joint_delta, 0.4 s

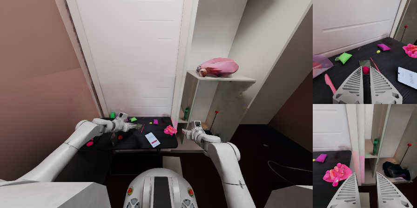R joints -86 1 -2 -135 0 -64 -2, 411 -217 78, 82 0 -58, 0 -100 0, 59. L joints 69 41 4 -109 -29 49 -19, 475 233 67, 69 -37 -62, -48 -88 0, 20. Base. Camera -123 28 633, 87 1 -50, 1 -100 0

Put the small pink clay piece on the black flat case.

R500500500500500500500501 L577460399441478541595480 B500500500
